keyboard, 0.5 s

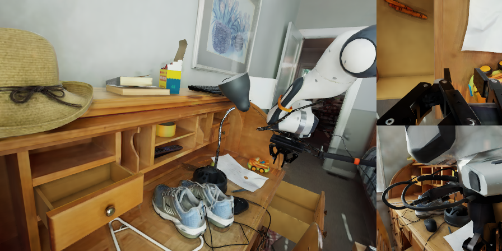R 509 387 852, 2 99 17, -80 -9 60, 37. Camera 669, 3 27 96, 99 -11 0

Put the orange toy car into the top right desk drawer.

> a24 r6 w68 i2 e43 j3 x1
